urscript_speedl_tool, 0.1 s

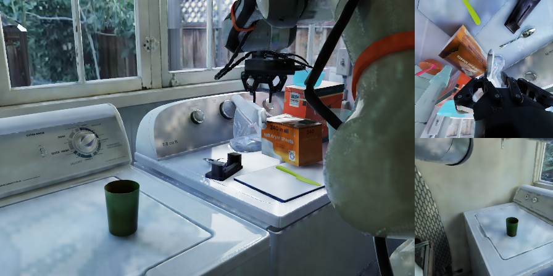R 173 199 1145, 4 91 42, -99 0 10, 42. Camera 403, 0 28 96, 100 0 0

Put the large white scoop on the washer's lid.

speedl(in_tool([0.028, -0.003, 0.133, 0.02, 0.04, 0.03]), a=5)
rq_move(128)
